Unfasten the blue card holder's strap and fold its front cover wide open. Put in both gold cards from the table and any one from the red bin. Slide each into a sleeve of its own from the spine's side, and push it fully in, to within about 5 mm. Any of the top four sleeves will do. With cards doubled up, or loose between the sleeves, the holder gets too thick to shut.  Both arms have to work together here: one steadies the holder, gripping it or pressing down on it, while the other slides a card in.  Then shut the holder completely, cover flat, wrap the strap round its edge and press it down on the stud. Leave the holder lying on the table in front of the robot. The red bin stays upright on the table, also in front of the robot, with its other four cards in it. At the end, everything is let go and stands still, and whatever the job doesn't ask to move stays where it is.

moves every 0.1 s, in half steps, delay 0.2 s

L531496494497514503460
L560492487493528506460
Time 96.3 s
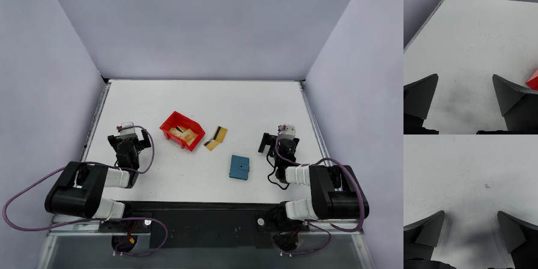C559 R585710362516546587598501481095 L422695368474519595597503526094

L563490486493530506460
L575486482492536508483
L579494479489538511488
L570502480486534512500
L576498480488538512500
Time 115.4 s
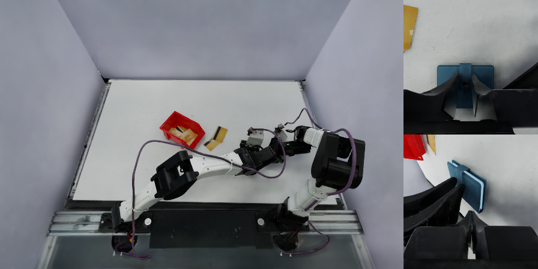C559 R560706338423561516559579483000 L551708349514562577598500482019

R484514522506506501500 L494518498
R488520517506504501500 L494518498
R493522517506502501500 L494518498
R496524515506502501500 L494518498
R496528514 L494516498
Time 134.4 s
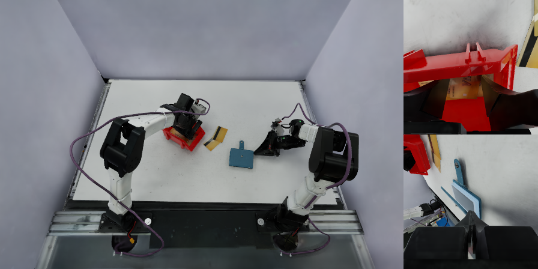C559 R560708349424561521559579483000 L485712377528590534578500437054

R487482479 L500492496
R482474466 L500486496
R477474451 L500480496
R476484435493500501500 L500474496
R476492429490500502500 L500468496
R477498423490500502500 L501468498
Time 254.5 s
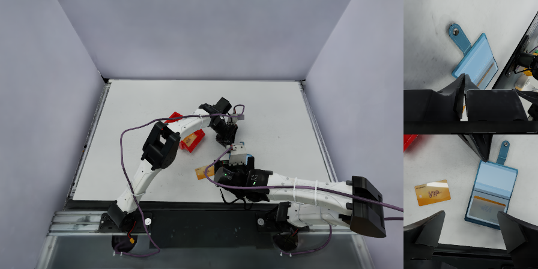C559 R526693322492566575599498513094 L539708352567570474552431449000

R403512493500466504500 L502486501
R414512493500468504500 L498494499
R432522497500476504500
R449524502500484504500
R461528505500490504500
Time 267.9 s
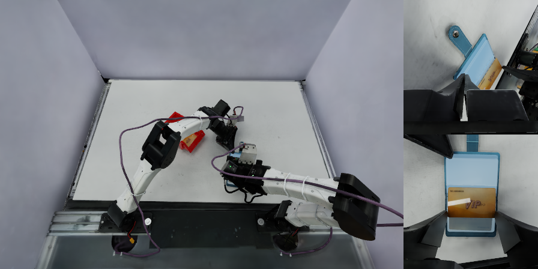C559 R541707326511574567599499485084 L539710351570566473547429448000

L493534501499500506500
L494532499499500506500
L494532499501500507500
R500502500 L494532499501500507500
R500506500 L494532499501500507500
R501508498 L494532499501500507500
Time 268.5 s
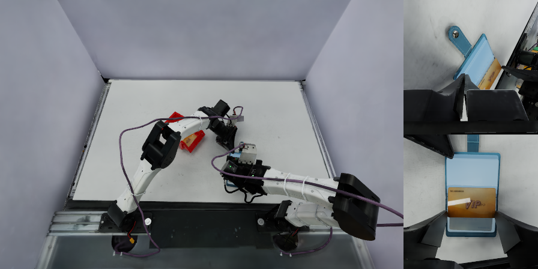C559 R541707326511573567599499485084 L539710351571565473546428448000

R501510498 L492532499501500507500
R500510500 L492532499501500509500
R500510500 L492532499501500509500
R500508500 L492532499501500509500
R500506500 L492532499501500509500
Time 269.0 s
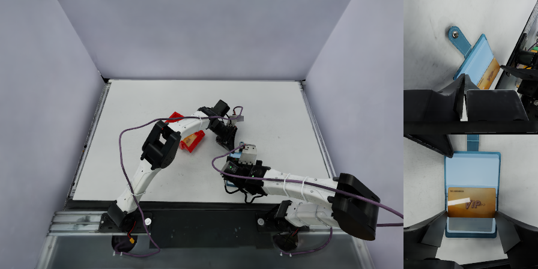C559 R541708326511573567599499485084 L539710351571565472546428448000

R500504500 L492532499501500509500
R500504500 L492532499501500509500
R501504498 L492532499501500509500
R501504498 L492532499501500509500
L492532499501500509500
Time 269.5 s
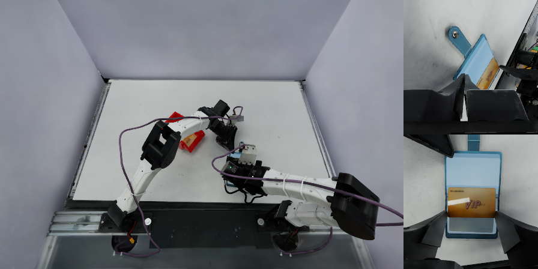C559 R541708326511573567599499485084 L539710351571565472546428448000

L492532499501500509500
L492532499501500509500
L492532499501500509500
R500504500 L492532499501500509500
R502506501 L492532499501500509500
R500504500 L492532499501500509500
L492532499501500509500
L492532499501500509500
R503504499 L492532499501500509500
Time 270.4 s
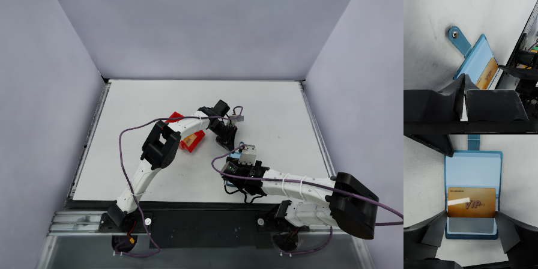C559 R541709326511573567599500485084 L539710351571565472546428448000

R503504499 L492532499501500509500
R503504499 L492532499501500509500
R503502499 L492532499501500509500
R503502497 L492532499501500509500
R503502497 L492532499501500509500
R503502497 L492532499501500509500
R503502497 L492532499501500509500
R503502497 L492532499501500509500
R503502497 L492532499501500509500
R503502497 L492532499501500509500
R503502497 L492532499501500509500
R503502499 L492532499501500509500
R503502497 L492532499501500509500
L492532499501500509500
L492532499501500509500
L492532499501500509500
L492532499501500509500
L492532499501500509500
L492532499501500509500
R503500503 L492532499501500509500
R503500508 L492532499501500509500
R503498514 L492532499501500509500
R502498516500500500490 L492532499501500509500
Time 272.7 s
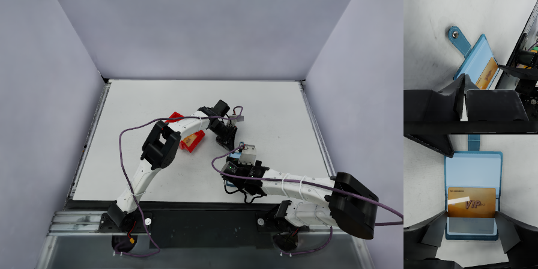C559 R541709326511573568599499485084 L539710351571565472546428448000

R500498520 L492532499501500509500
R501498522503498499490 L492532499501500509500
R500498526 L492530499501500509500
R501498529 L492530499501500509500
R499498522 L492532499501500509500
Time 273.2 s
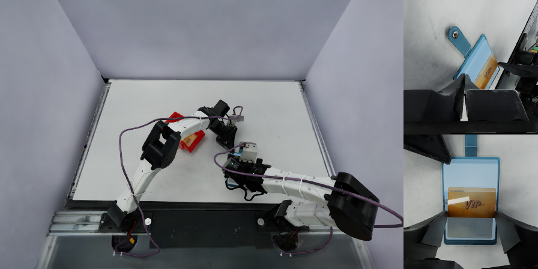C559 R542709329511573567599500484084 L539710351571565472546428448000

R499498522505498498490 L492530499501500509500
R499498522505498498490 L492532499501500509500
R499498522507498499490 L492530499501500509500
R499498523507500499490 L492530499501500509500
R501498524507500499490 L492532499501500509500
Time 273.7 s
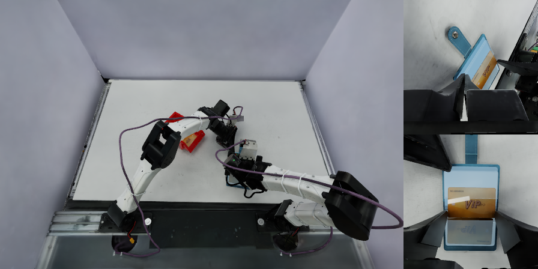C559 R543709332511573568599499484084 L539710351571565472546428448000

R499496523507500499490 L492530499501500509500
R498496519507500499490 L492532499501500509500
R499496513 L492530499501500509500
R497496512 L492530499501500509500
R498496510 L492532499501500509500
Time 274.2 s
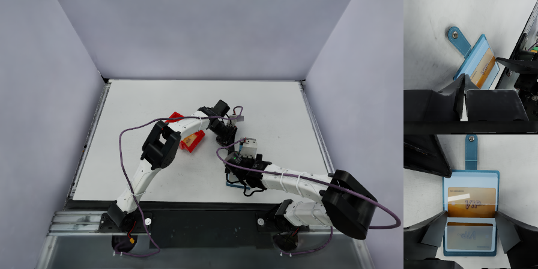C559 R543709334511572569599499485084 L539710351571565473546428448000

R498496510 L492532499501500509500
R498496510 L492530499501500509500
R496496509 L492530499501500509500
R497496507 L492530499501500509500
R498494506 L492530499501500509500
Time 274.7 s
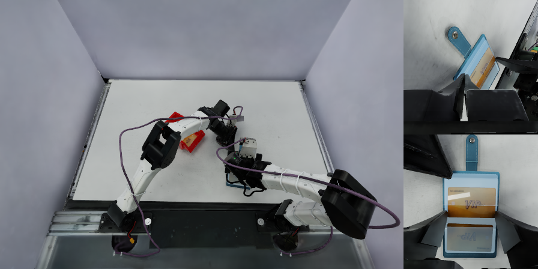C559 R543709334512571569599498485084 L539710351571565473546428448000

R498494504 L492532499501500509500
R498494504 L492532499501500509500
R498494504 L492530499501500509500
R498494504 L492530499501500509500
R498494504 L492532499501500509500
R498496504 L492530499501500509500
R498496504 L492530499501500509500
R498496504 L492530499501500509500
R498496504 L492532499501500509500
R498496504 L492530499501500509500
R498496504 L492530499501500509500
R498496504 L492532499501500509500
R498496504 L492532499501500509500
R498496504 L492530499501500509500
R499496502 L492532499501500509500
R499496502 L492532499501500509500
R498496506504500502490 L492532499501500509500
R497498507506500501490 L492530499501500509500
R497498512506500501490 L492530499501500509500
R498498514506500501490 L492532499501500509500
R499498517506500501490 L492532499501500509500
R499500517 L492532499500500511500
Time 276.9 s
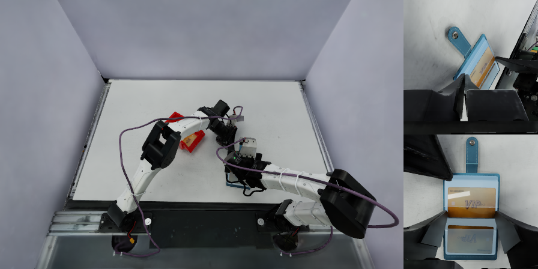C559 R543709335512570570599498485084 L539710351571564472545427448000

R498500514 L492532499500500511500
R495500511 L492532499501500509500
R496500509 L492532499500500511500
R495500507 L492532499500500511500
R495498507 L492532499500500511500
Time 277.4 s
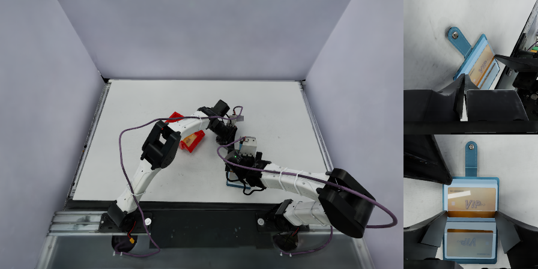C559 R544709337512569571599498485084 L540710352571564472545427448000

R495498507 L492532499500500511500
R495498507 L492532499501500509500
R496498505 L492532499500500511500
R496498505 L492532499500500511500
R497498503 L492532499500500511500
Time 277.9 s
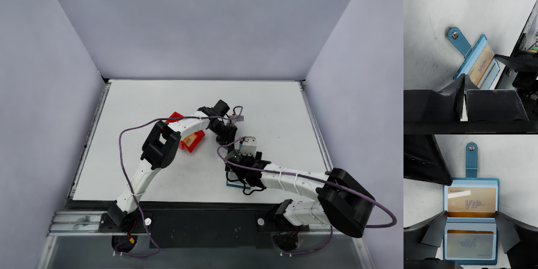C559 R544709337512569571599498485084 L540710352571564472545427448000

R497498503 L492532499500500511500
R497498501 L492532499500500511500
R497498501 L492532499500500511500
L492532499500500511500
L492532499500500511500
L492532499502500512500
L492532499500500511500
L492532499500500511500
L492532499500500511500
R497498501502500501514 L490532498500500511500
L492532499500500511500
L492532499500500511500
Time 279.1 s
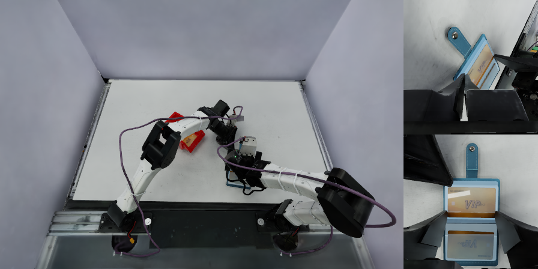C559 R544709337512568572599498485085 L540710352572564472545427448000

R504506491494498498494 L490532498500500511500
R506510485491498496493 L490530498502500512500
R506512485491498496494 L490530498502500512500
R506512485491498496500 L490530498500500511500
R503510488492498499500 L490532498500500511500
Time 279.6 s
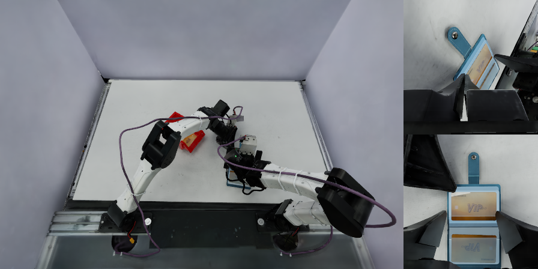C559 R543708339513566574599500484088 L540710352572564472545427448000

R499508491494498499500 L490532498500500511500
R499506493495498502500 L490530498500500511500
R497504497 L490532498500500511500
R496498489 L490530498502500512500
R494492484 L492530499500500511500
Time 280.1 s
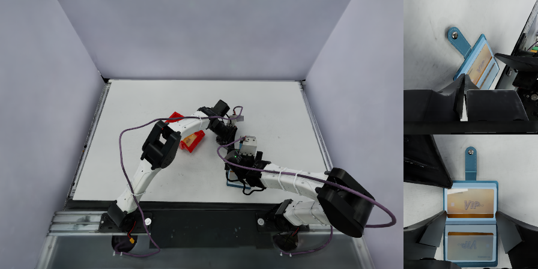C559 R544709338513568572599498485087 L540710352572564472545427448000

R496492485 L490530498500500511500
R493480480 L490532498500500511500
R496470474 L490530498502500512500
R497470481 L490530498500500511500
R497474492 L490532498500500511500
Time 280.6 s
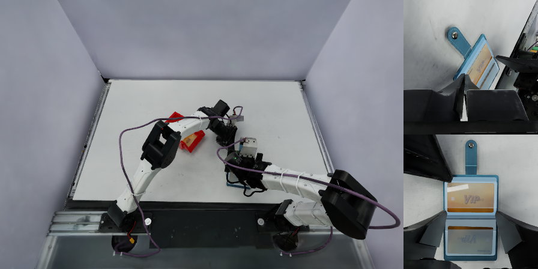C559 R544708334512570571599498485087 L540710352572564472545427448000

R500482504504504500500 L490532498500498511500
R499486506505504498500 L490530498502500512500
R497486507507502499500 L490532498500500511500
R496484509507502499500 L490532498500500511500
R496486509507502499500 L490532498502500512500
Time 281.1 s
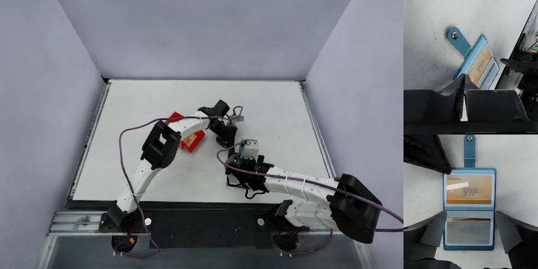C559 R544707332512570570599499485087 L540710352572564472545427448000

R499490508 L490530498502500512500
R500496504 L490530498500500511500
L490530498500500511500
L490532498502500512500
L490530498500500511500
